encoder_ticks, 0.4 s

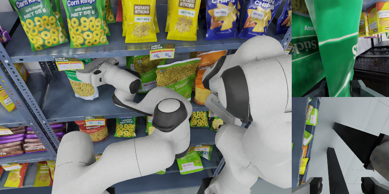R joints 135 23 -140 -166 33 119 85, 251 -283 66, -33 31 -89, -92 -31 23, 51. L joints 93 -81 -104 -121 -136 207 -84, 530 295 245, 62 78 5, -78 61 12, 19. Camera -290 96 865, 67 -7 -74, -10 -99 0
3580,2312,454,159,2422,3400,3014,51,3104,1126,865,674,505,4404,1094,19

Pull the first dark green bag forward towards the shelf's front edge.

3580,2312,454,159,2422,3400,3014,54,3100,1111,854,673,497,4404,1081,50
